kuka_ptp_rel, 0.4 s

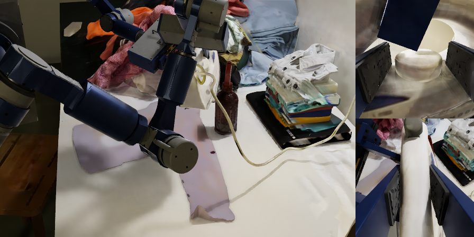R joints -42 86 76 -104 43 101 -9, 526 -70 338, 48 59 -65, 75 -66 -5, 26. L joints -17 75 43 -92 63 29 -151, 520 -67 306, 48 -86 -15, -84 -40 -37, 59. Camera -62 -1105 842, 39 77 -51, 89 -45 0

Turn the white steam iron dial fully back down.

R: PTP_REL {A1 0.00, A2 0.00, A3 -0.03, A4 0.01, A5 0.10, A6 0.01, A7 0.17}
R: GRIP(15.0)
L: PTP_REL {A1 -0.97, A2 -2.38, A3 1.45, A4 -5.06, A5 -4.05, A6 2.93, A7 5.47}
L: GRIP(58.2)
